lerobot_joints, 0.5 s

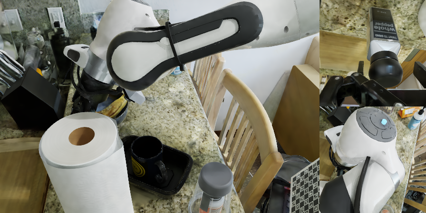R joints 14 16 0 -99 25 140 -47, 708 228 155, 35 36 -87, -71 71 1, 78. Camera 321 582 628, 31 -71 -63, -91 -41 0
{"j1.pos": 14.3, "j2.pos": 16.5, "j3.pos": 0.1, "j4.pos": -99.3, "j5.pos": 24.6, "j6.pos": 139.7, "j7.pos": -47.1, "grip.pos": 89}

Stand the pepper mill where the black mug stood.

{"j1.pos": 14.4, "j2.pos": 18.9, "j3.pos": 0.3, "j4.pos": -96.6, "j5.pos": 24.4, "j6.pos": 139.7, "j7.pos": -47.0, "grip.pos": 88}
